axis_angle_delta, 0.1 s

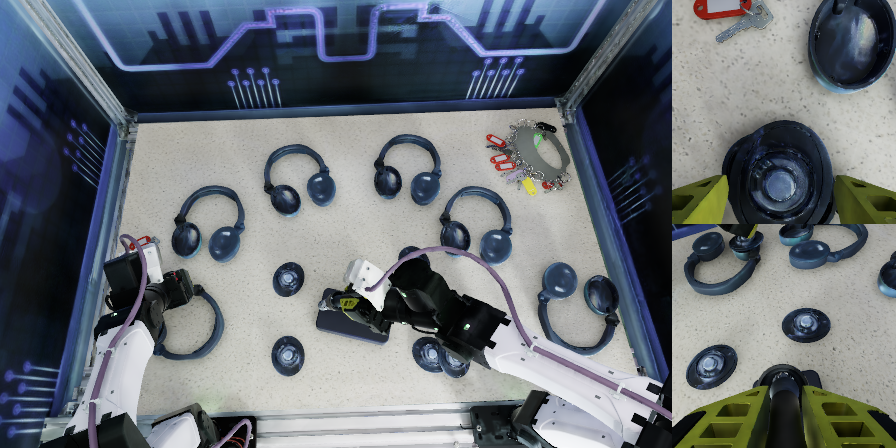R 225 21 156, 30 77 -56, 91 -41 -7, 16. L 289 399 55, 50 16 -85, 31 -95 1, 58. Camera 38 42 917, 40 0 -92, -4 -100 -1

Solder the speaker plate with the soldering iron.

right position: -0.2 -1.0 1.7; rotation: -0.47 -0.08 -0.88 0.1; gripper: 0.0
left position: -1.6 1.3 3.5; rotation: 0.03 -0.18 0.98 1.5; gripper: 5.9
